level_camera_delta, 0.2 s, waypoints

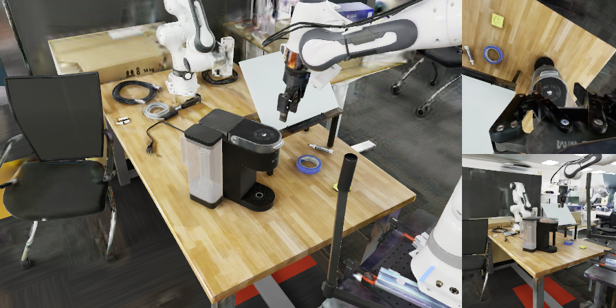R 179 601 990, -8 100 4, -56 -1 -83, 63. Camera 1017, 0 61 79, 100 0 0

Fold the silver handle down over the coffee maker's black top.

R508498500501498500525
